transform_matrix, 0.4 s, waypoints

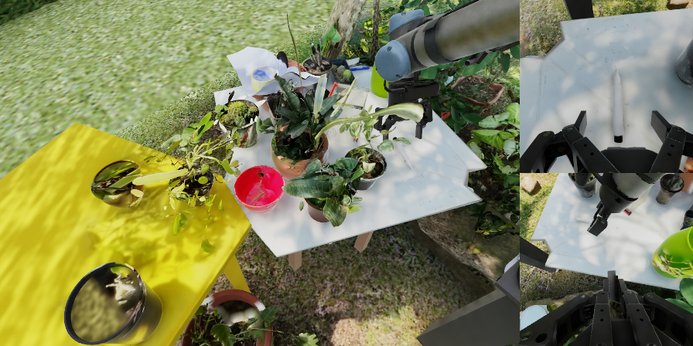R 459 10 184, 7 50 -86, 99 -14 0, 15. L 443 242 31, -46 22 -86, 43 90 0, 87. Camera 153 822 659, 56 -25 -79, -54 -84 -11
right matrix: 0.124 0.990 0.069 0.459 0.856 -0.142 0.498 0.010 0.502 -0.003 -0.865 0.184; gripper: 0.015
left matrix: -0.781 0.427 -0.456 0.443 0.369 0.904 0.216 0.242 0.505 0.001 -0.863 0.031; gripper: 0.087

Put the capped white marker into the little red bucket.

right matrix: 0.124 0.990 0.070 0.459 0.855 -0.142 0.499 0.010 0.504 -0.002 -0.864 0.184; gripper: 0.000
left matrix: -0.780 0.425 -0.459 0.440 0.366 0.905 0.216 0.243 0.507 0.000 -0.862 0.019; gripper: 0.084
